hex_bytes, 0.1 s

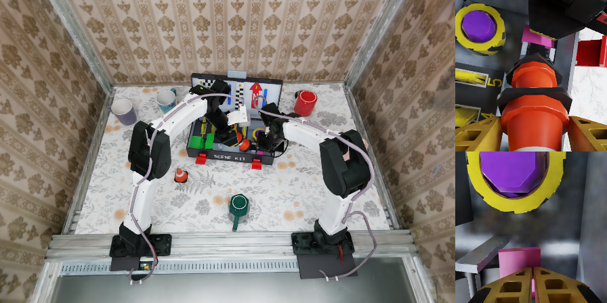R 136 852 510, -16 96 21, 98 19 -11, 0. L 21 786 522, 53 84 -10, 8 -17 -98, 45. Camera 901, -1 86 51, 100 1 0

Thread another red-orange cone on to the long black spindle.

800800800800800800FE8804802820800800800A0A
